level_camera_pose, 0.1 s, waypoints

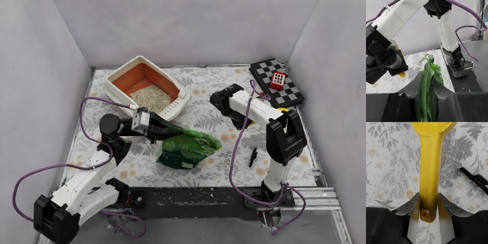R 252 828 480, 68 71 19, 27 0 -96, 25. L -25 602 326, 98 -16 -11, -7 20 -98, 8. Camera 957, -2 86 51, 100 2 0
R563707370568571519527500404025 L494651332598484489493520402008

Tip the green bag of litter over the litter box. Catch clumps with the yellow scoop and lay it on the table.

R563708370568571519528499404000 L494651332598485489492519402000
